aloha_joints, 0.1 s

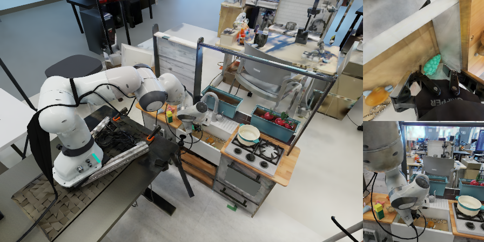R joints -30 82 17 -74 24 161 -23, 663 -151 95, 27 31 -91, 43 81 40, 67. Camera -171 -677 1152, 56 42 -71, 60 -80 0
[-0.529, 1.432, 0.297, -1.294, 0.418, 2.812, -0.395, 0.79]

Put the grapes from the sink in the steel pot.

[-0.516, 1.442, 0.283, -1.274, 0.409, 2.803, -0.378, 0.79]
